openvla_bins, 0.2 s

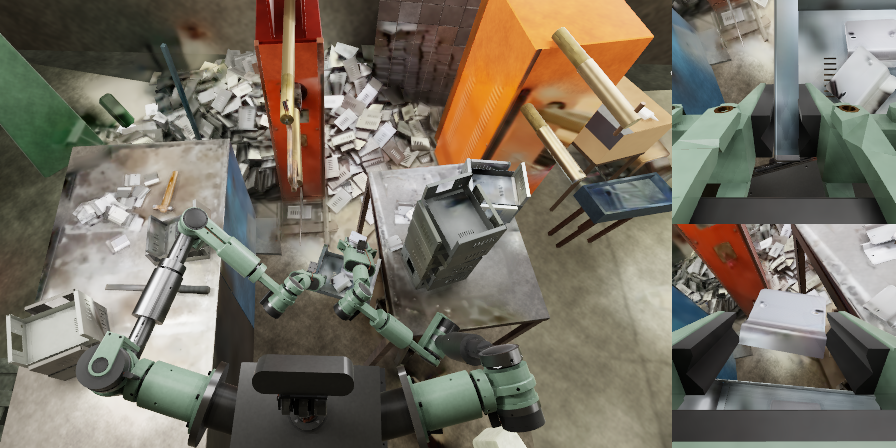R 72 67 1413, -1 -36 93, 96 27 11, 60. L -71 182 1386, 12 5 99, 96 25 -13, 12. Camera 1385, 1 -49 -87

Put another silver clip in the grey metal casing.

112 162 114 118 115 117 192 128 128 128 128 128 128 0
